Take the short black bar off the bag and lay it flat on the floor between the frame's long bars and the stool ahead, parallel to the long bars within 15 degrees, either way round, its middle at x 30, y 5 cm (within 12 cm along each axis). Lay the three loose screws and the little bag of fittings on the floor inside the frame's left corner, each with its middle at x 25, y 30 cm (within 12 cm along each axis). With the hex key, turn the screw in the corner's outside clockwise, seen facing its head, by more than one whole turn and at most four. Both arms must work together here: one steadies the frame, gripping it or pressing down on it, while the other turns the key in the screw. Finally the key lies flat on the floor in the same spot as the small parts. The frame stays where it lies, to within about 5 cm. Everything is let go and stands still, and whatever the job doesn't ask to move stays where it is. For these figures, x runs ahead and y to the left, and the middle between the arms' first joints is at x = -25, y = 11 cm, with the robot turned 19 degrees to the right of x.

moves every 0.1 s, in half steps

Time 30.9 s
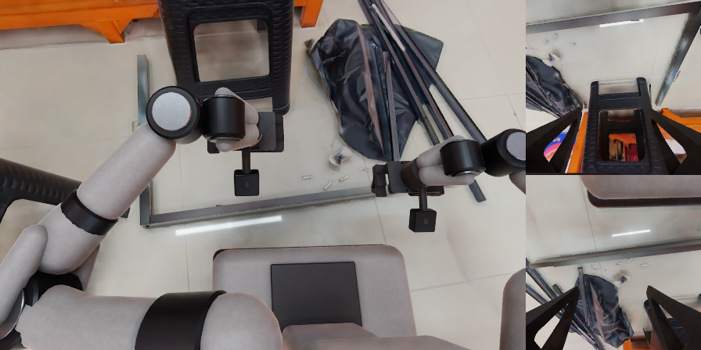C572 R581664295500600501400500498089e642602237 L497639314499596529400500497089e434598240

R496520518499512504500 L479510493496488499495
R495546534497526508500 L462526481493476496495
R490568556496542511500 L438542471489462494485e470434444
R483582557494546517500e473558516 L429552461486456491488e474408440
R479588563494550519500e466558518 L414552460485452495483
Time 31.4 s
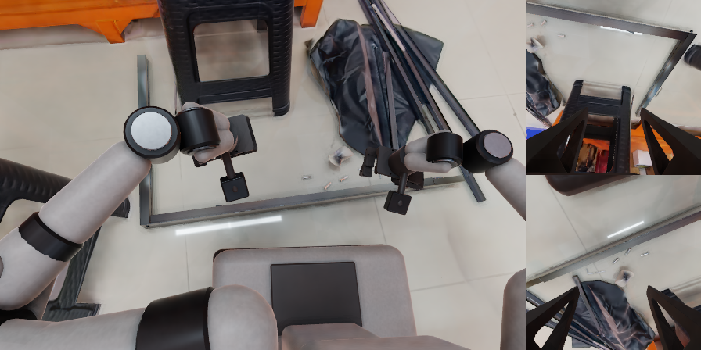C572 R578677306491600500404491527089e637614239 L483645311497597524405504468069e430586231

R483584570496552518500 L414554460483450494490
R479578580501552517494 L417554459484450492484
R477584575498552518494 L416552461485450493489
R476590566495550520495 L412554460484450492483
R477584568496550518500 L415550463485448493489
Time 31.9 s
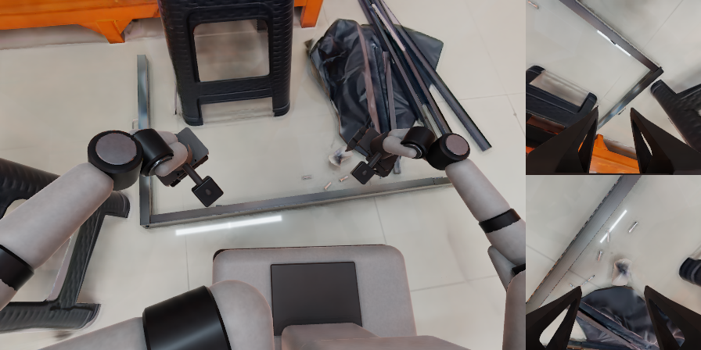C572 R575695324478597505425480563083e625630243 L464656305496599512426505433043e431568225

R481568557497542516500 L419548466485448493484
R482556547497534514500 L423548466486452491490
R489530526500518506500 L434544469488458492488
R496512505499506502500 L448536472489464494494
L477522482495482496500
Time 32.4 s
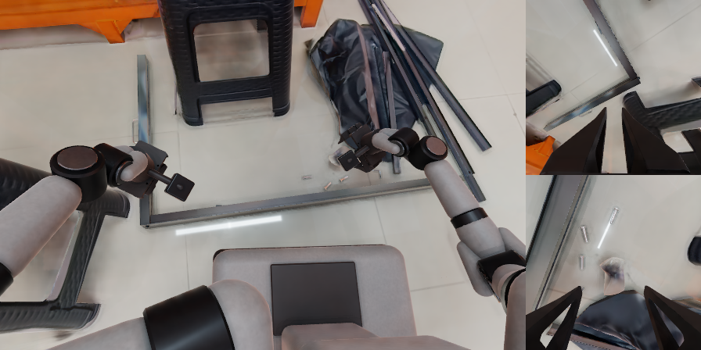C572 R572707333471595509444476579082e616637246 L445665299498600502457501410020e432566224

L496512488497494497500
R502504501 L507508492e497508495
R503504499 L508508490
L507502498
L503498503
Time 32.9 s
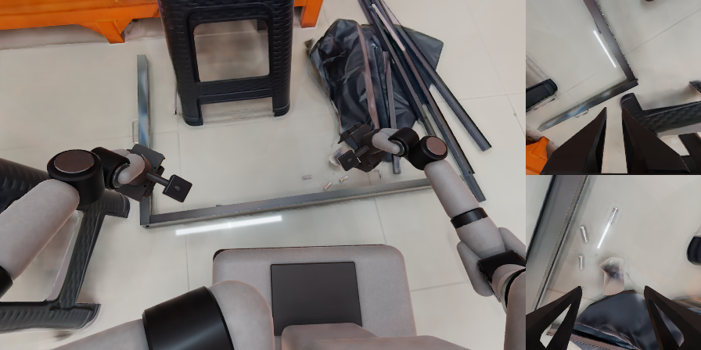C572 R572707333471595509444476579082e616637246 L444666298500600501461501408020e432566223

L504504495
L504504495
L501504496
L501502496
hold
hold
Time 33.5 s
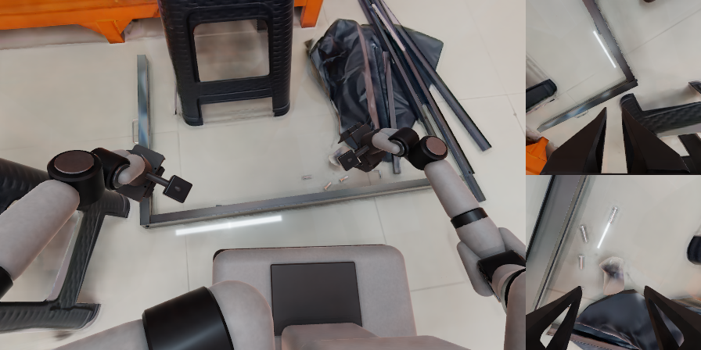C572 R572707333471595509444475579082e615637246 L444667297500600501461501408020e432566223

hold
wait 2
R495514509
R490528518
R485550512
R482556509
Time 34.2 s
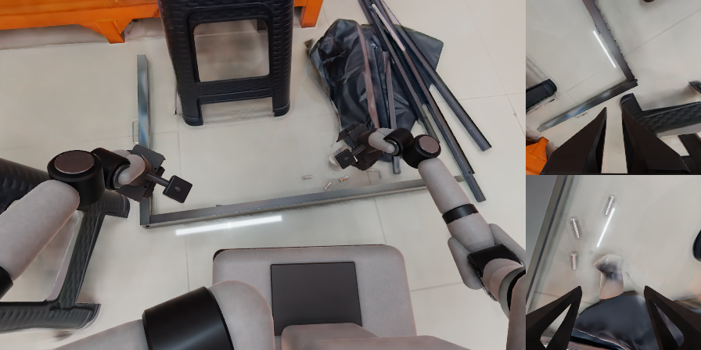C572 R572713337472595511446475580082e611638249 L444667297500600501461500408020e432566223

R485560501
R487558496
R489542496
R488528498
R489510501500498500460
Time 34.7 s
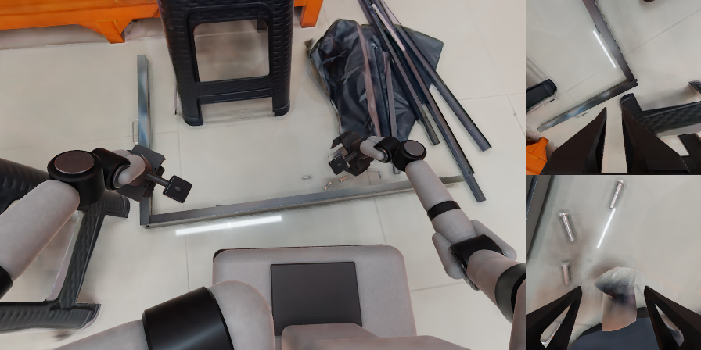C572 R571725336472595510445475580074e605639254 L444667297500600501461500408020e432566223

R490502499500498500460
R495500496497498501460
R497502497497498501460
R494500498498498499460
R493500496498498499460
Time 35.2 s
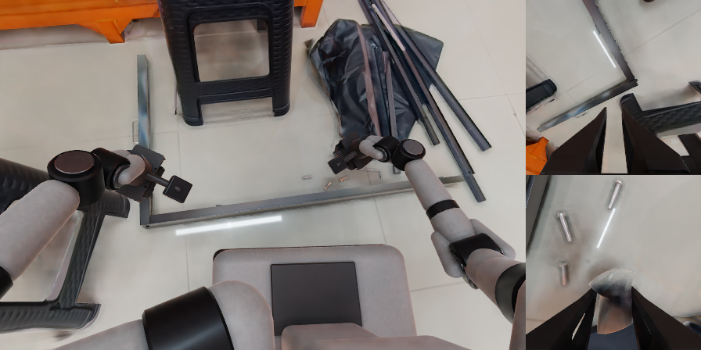C572 R570725337472595510445475580043e605639254 L444667297500600501461500408020e432566223

R497500497500498500460
R499502496
hold
R498484499
R498466499
R503438499
R512422496
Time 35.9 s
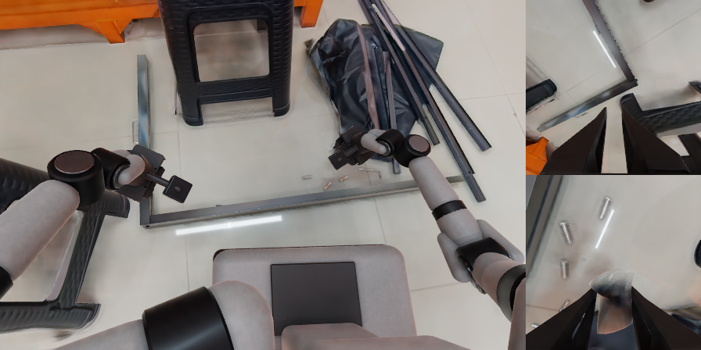C572 R568714338470595510444474579043e608639252 L444667297500600501461500408020e432566223

R510422495
R509434492
R511468493
R510494495
R508506496
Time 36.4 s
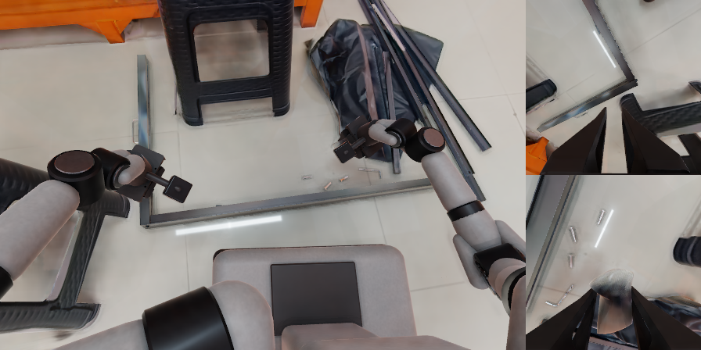C572 R568702337471595511443474578043e614637249 L444667297500600501461500408020e432566223

R508504496
R507504498
R507504498
R505504497
R505504497
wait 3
R467500491
R434498484500496500490
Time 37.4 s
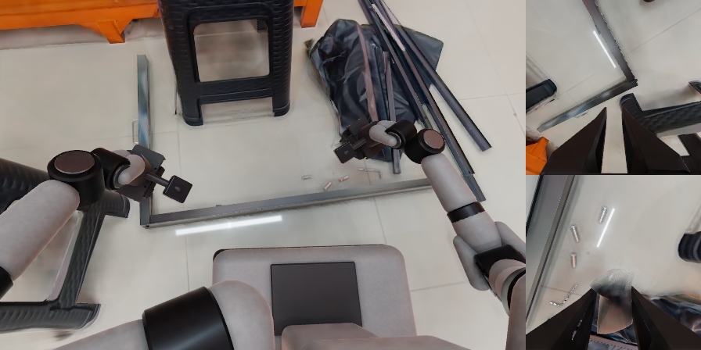C572 R568703336473596510445476580043e613637249 L444667297500600501461500408020e432566223

R388498469499490502490
R360498465501488504490
R352496463501488503490
R354494463501488503490
R353490465503488503490
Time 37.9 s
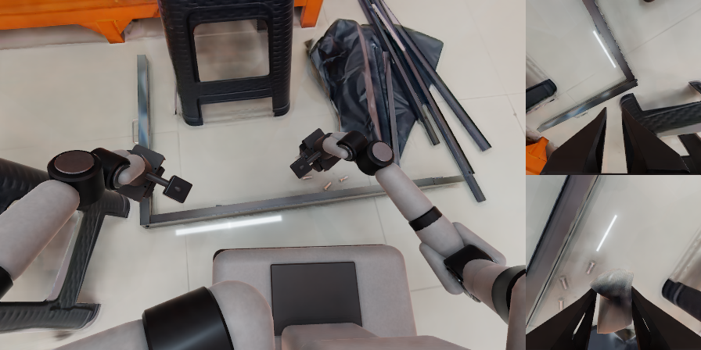C572 R536704327472596507438477575043e602643249 L444667297500600501461500408020e432566223

R355490468503490503490
R353492465501490503490
R353494465499490502490
R353492465501488503490
R351488467503488505490
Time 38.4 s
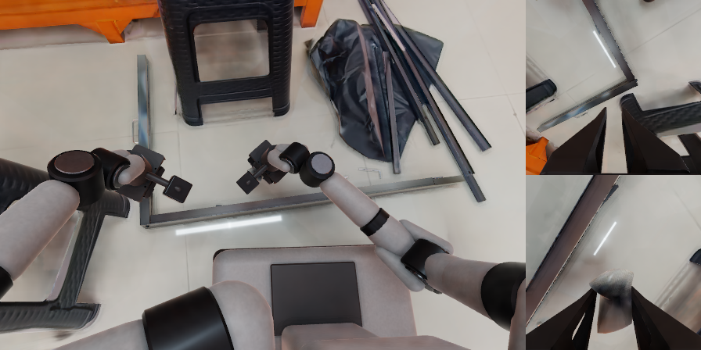C572 R502705317472596504432477569043e583646253 L444667297500600501461500408020e432566223

R353486467503490505490
R354486470503490503490
R374502472503492503490
R393514479503492505490
R434540488503496505490
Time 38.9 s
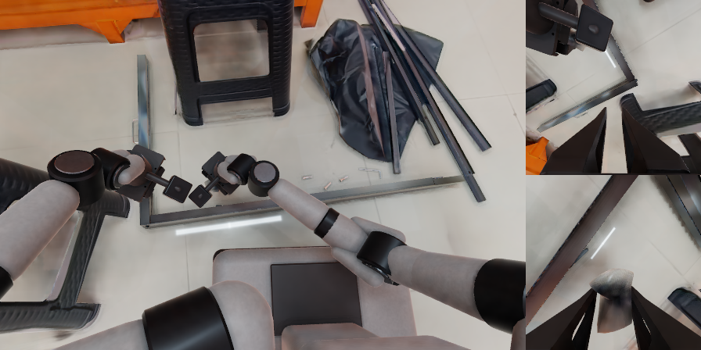C572 R475708311471596502428477565043e562643256 L444667297500600501461500408020e432566223

R460558493
R478560497
R487552502
R482524504
R479506506503496505490
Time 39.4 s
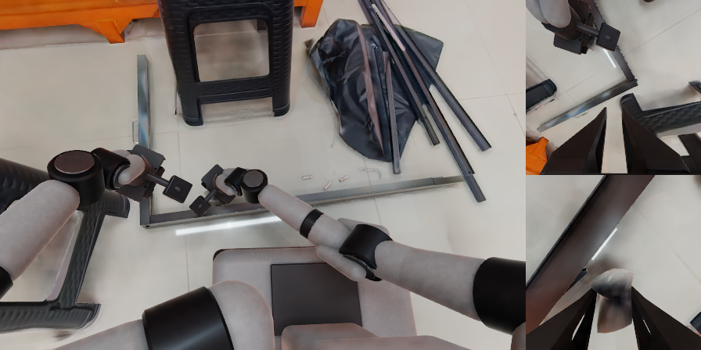C572 R473725308472596501427478565043e553638258 L444667297500600501461500408020e432566223

R484494505
R487492502
R491492503502498501520
R492492504502498501520
R491492503503498503518
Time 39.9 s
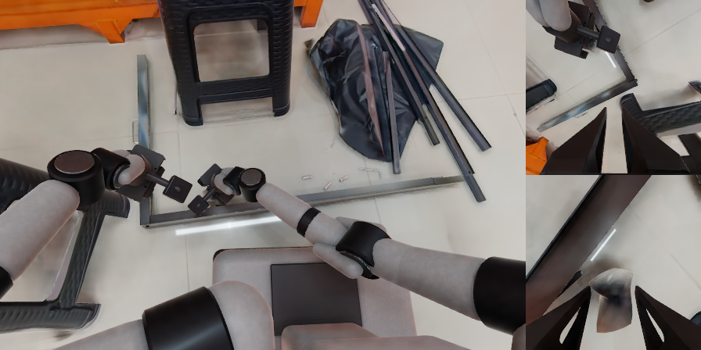C572 R471725308471596501427477565058e551636259 L444667297500600501461500408020e432566223

R490492505
R495494503
R497496501
R497496501
hold
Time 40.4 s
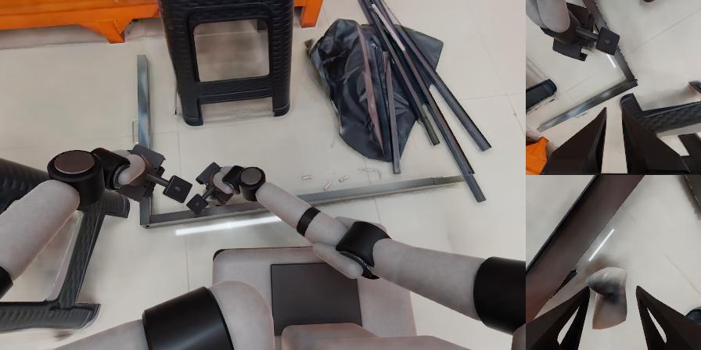C572 R470723309469595502427475564061e552637259 L444667297500600501461500408020e432566223

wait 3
R504484499
R511468499
R520452503
R529446501499504496500
R545448505497514495500
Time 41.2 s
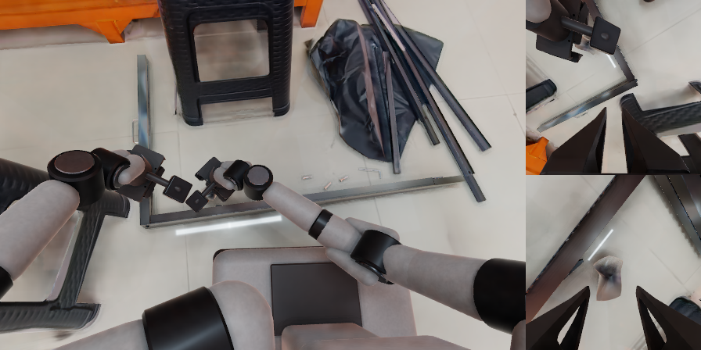C572 R472711310469595503428474564061e560642256 L444667297500600501461500408020e432566223

R559454507496524494500
R587476512493536489500
R604496510489546488500
R618506512487552487500 L529512508500496500500
R623508516489554488500 L558524515500490500500
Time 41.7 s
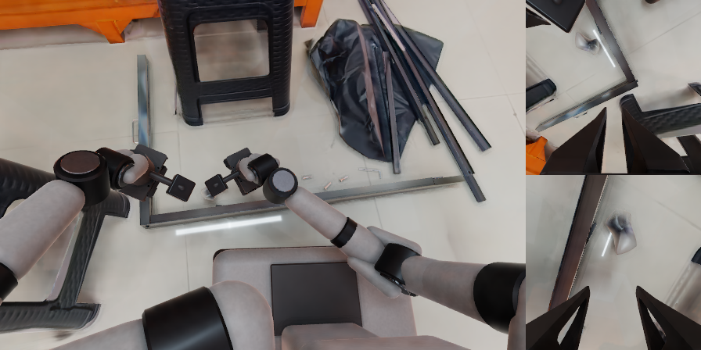C572 R494704313478597506454484587061e573648250 L447668298499600501463500407020e432570224

R625506523490558486500 L599538521501488498500
R624504521490558486500 L612548525501484498500
R618502519489556488500e544496502 L626552526499482496500
R619502521491556489500e547490512 L631554525499482496500
R623498525491556489500 L634552528499482496500e540648545
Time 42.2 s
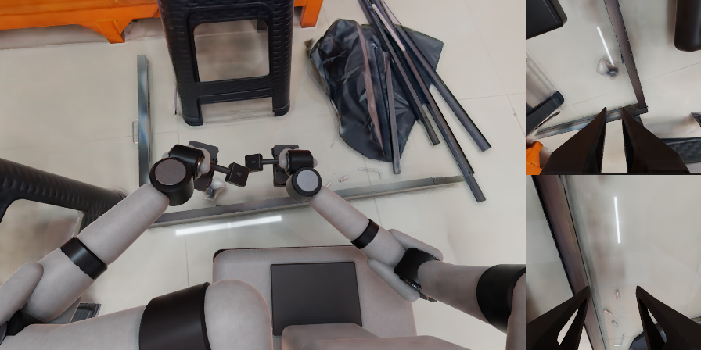C572 R521705317490599505496495600061e582649248 L470677305497600502476501403020e430597229

R622494526491556489500 L640554524500482494500e559622558
R622494526496556492500 L631542538503482497500
R618496525499556496500e549478519 L623530554507480498500
R619500523504556501500e553484505 L630540540503480497500
R623496531512552502500 L633546530499482496500e599552576
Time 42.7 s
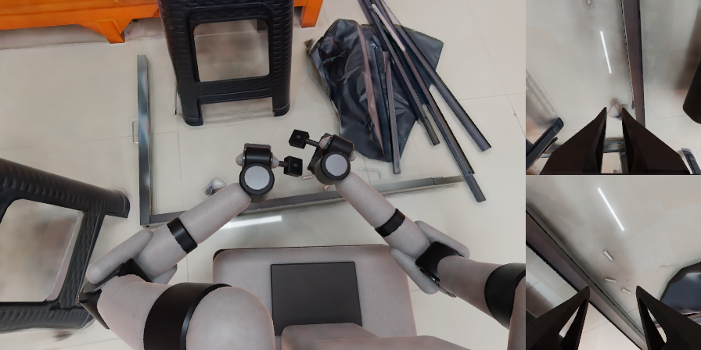C572 R552703325495600507548497588061e592646250 L506693311498600499496499400020e452625245

R620498526518554508494 L631540536501482496500e607536576
R612510512518552510494 L627534543503480499500
R611514508517554512492 L631538538503480499500
R608508511516554514500 L633542530503482497500
R602504516518552515494 L614548524503486497500
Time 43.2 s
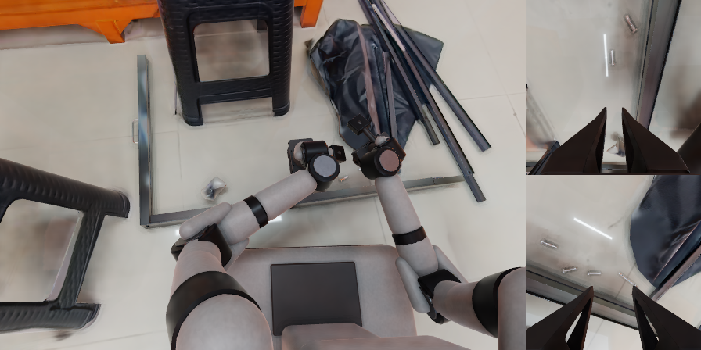C572 R584704331494596526584490554050e591654238 L536704320499600500512501401020e480634259

R595502517520550515500 L595556513499488497500e609520514
R600504517520552515494 L559554507499490497500e578514505
R600504517520552515500 L535548503499494497500
R593506519519550513495 L516532497
R588508519519548513500 L505518491
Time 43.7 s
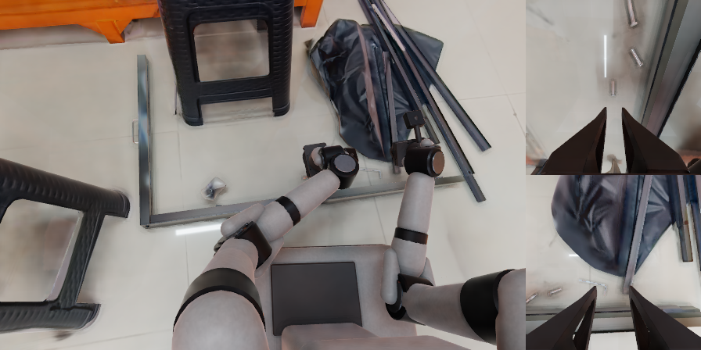C572 R609703336500590544599493514042e579657237 L545715322498600500518501402020e496637260

R564528515513536513500 L505502497
R548538514509526510500
R519544513506514506500
R504546506503506503500
R502530501
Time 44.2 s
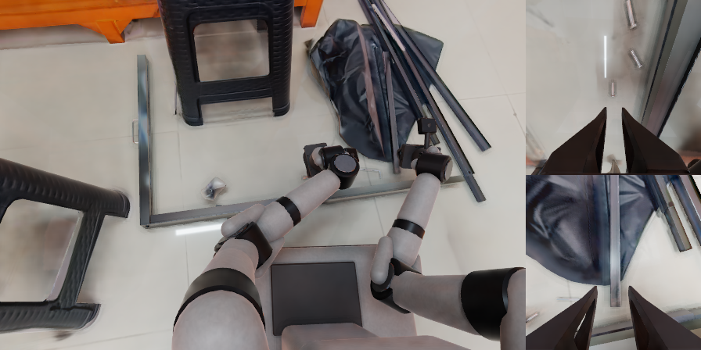C572 R620714338503586550600500495041e572654243 L546715322499600500518501402020e496638260

R503510497
hold
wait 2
L499506502
L499512502500502500500
L500516500
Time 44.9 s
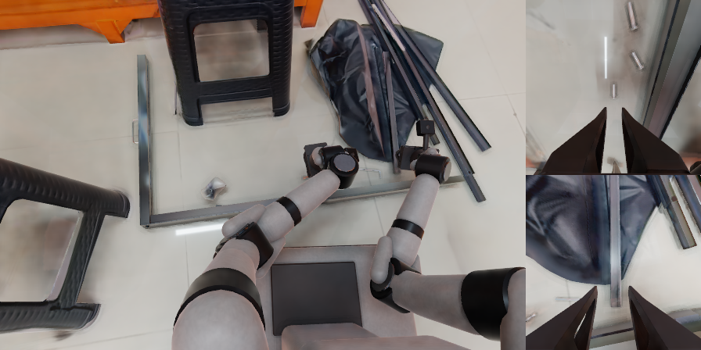C572 R620715337503587550600500494041e572654243 L546717322499600501517501401020e497638260

L499518497
L500514500498502499500
L499514502
L497514501
L498516499500502500500
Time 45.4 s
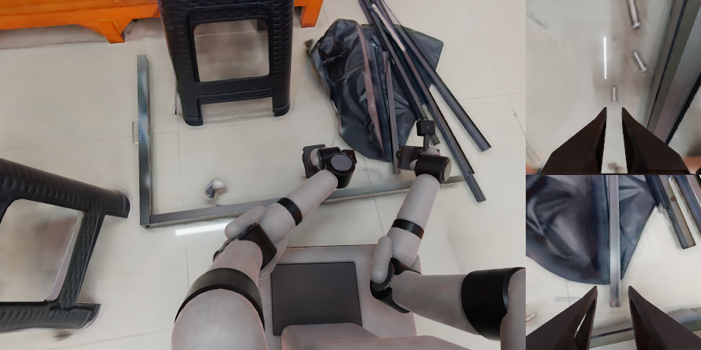C572 R620715337503587550600500494041e572654243 L546720322500600500516500401020e498638260

L500516500
L499516502499502502500
L500512500
L502510501
L499510502
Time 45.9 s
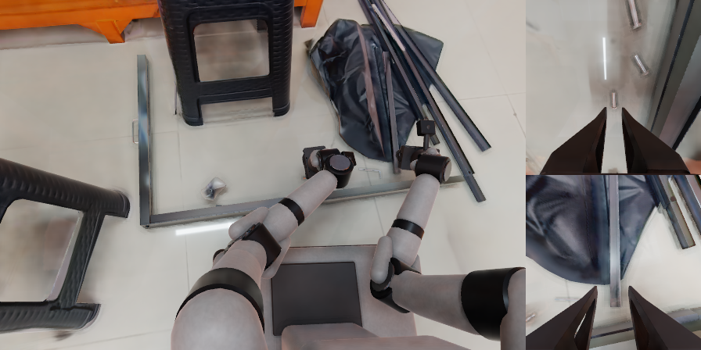C572 R620715337503587550600500494041e572654243 L547723323500600499515499401020e500639260

L496514499
L496516499
L496516501
L497514501
L499512502
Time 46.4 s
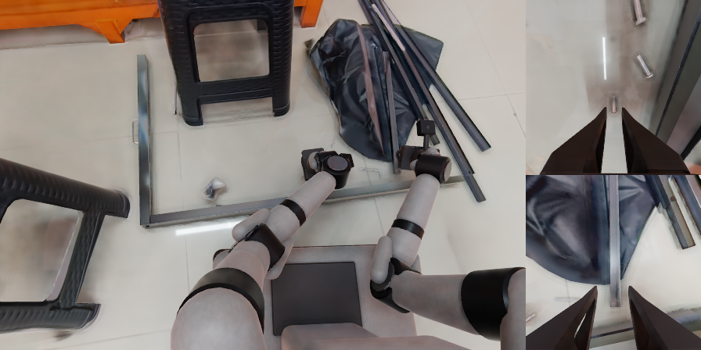C572 R620715337503587550600500494040e572654243 L547727322500600499515499401020e502639259

L500514500
L498512499
L498508499
L497504501
L497504501
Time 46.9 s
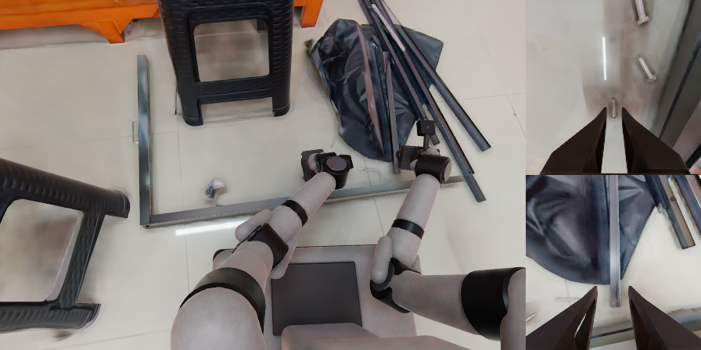C572 R620715337503587550600500494040e572654243 L547729322500600499515499401020e504639259

L497504501
L496506501
L497504501
L498504499
L497504501
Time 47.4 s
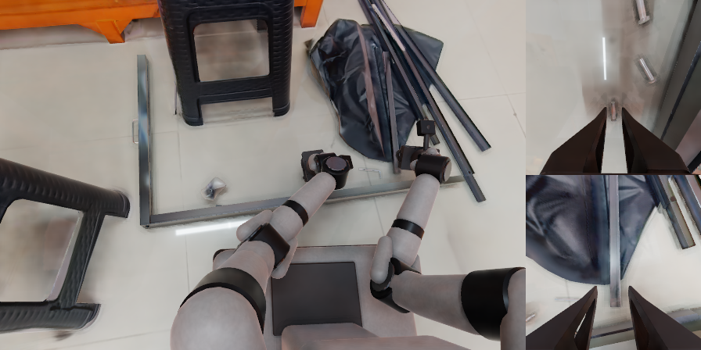C572 R620715337503587550600500494040e572654243 L547730322500600499515499401020e504639260

L496506501
L496504501
L498504499
L497504501
L497506501
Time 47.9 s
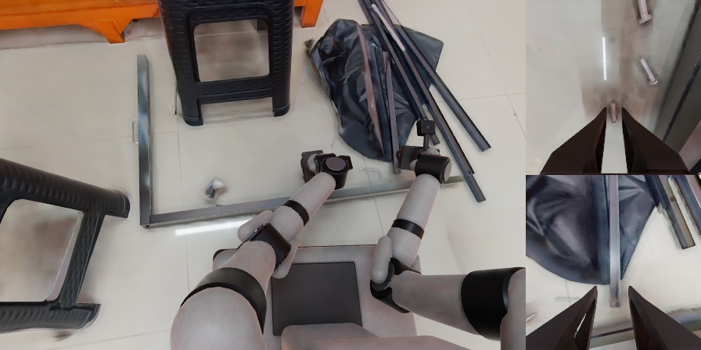C572 R620715337503587550600500494040e572654243 L547731322500600499515499401020e505639260

L496506501
L497504501
L497504501
L497504501
L498504499
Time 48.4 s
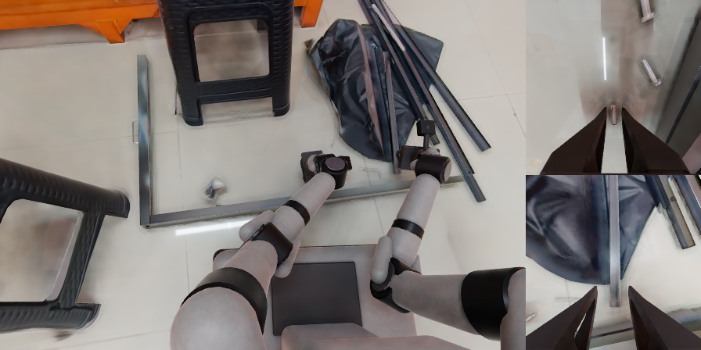C572 R620715337503587550600500494040e572654243 L547732322500600499515499401020e506639260

L496504499
L500500500
hold
hold
hold
L496502501500500500480
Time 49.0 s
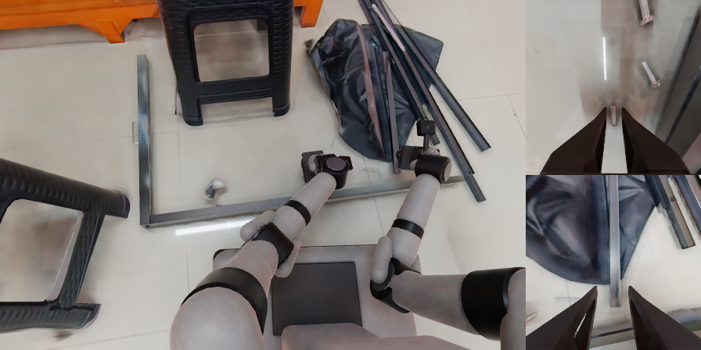C572 R620715337503587550600500494040e572654243 L547732323500600499515499401020e506639260

L496502499500500500480
L498500499500500500493
L501500498500500500495
L500500500500500500495
L500500500500500500495
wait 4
L500488500
L500476500
L500448500
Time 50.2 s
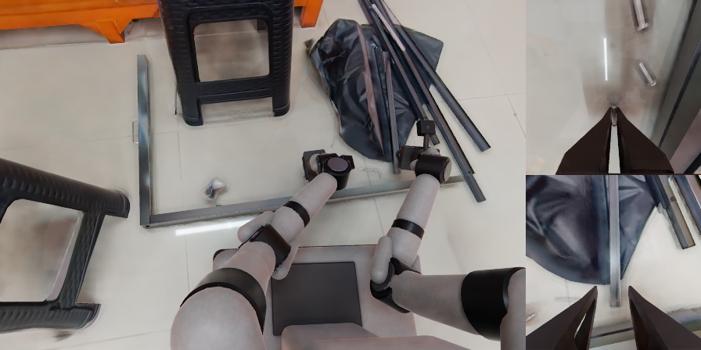C572 R620715337503587550600500494040e572654243 L548728322500600500514500401006e504639259

L496428501
L495404509
L493396508
L491436508
L492480506
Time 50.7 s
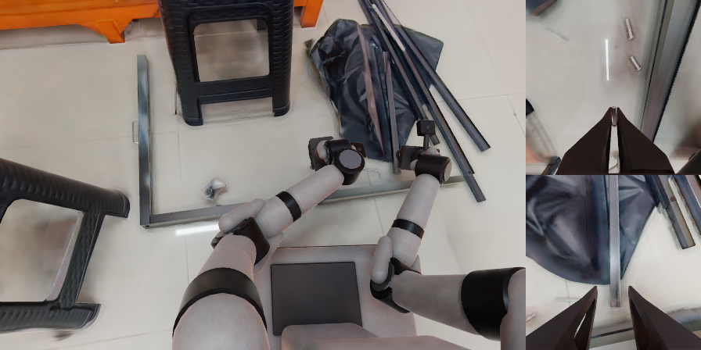C572 R620715337503587550600500494040e572654243 L548709324501600502514502401006e495635262

L492504497
L496504494
L499502496
L499502496
hold
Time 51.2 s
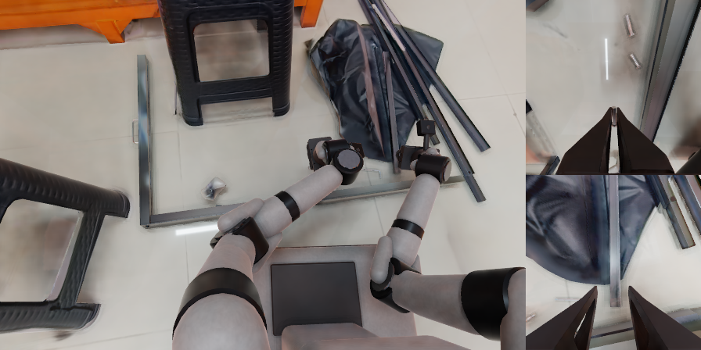C572 R620715337503587550600500494040e572654243 L548709324500600501514501401006e495635262

hold
hold
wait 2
L466500499
L433500498
L391500503500498500495
